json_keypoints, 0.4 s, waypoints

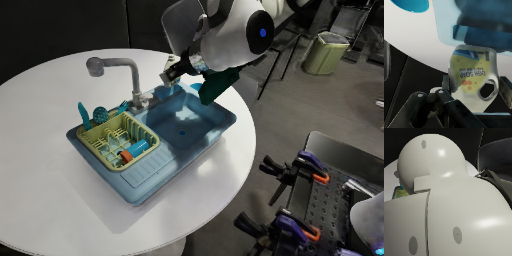R 645 -90 169, 71 -29 -65, 23 96 -19, 61. Camera 319 436 547, 29 -65 -70, -86 -49 10
{"arm": {"points": [560.1, -54.3, 246.8, 635.6, -128.3, 177.0, 653.9, -50.7, 161.8]}}

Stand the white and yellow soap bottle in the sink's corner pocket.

{"arm": {"points": [557.3, -53.3, 239.3, 640.3, -103.0, 165.5, 648.8, -63.6, 159.7]}}
